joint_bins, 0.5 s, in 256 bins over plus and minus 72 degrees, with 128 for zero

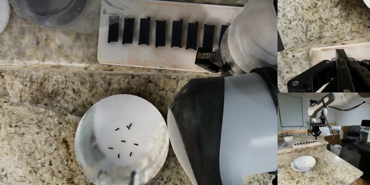R joints -4 22 13 -92 -7 115 22, 666 75 195, 2 -4 -100, 18 98 -3, 2. Camera 554 222 803, 12 1 -99, 3 -100 -1

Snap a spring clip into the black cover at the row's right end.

126 138 127 141 127 125 119 1
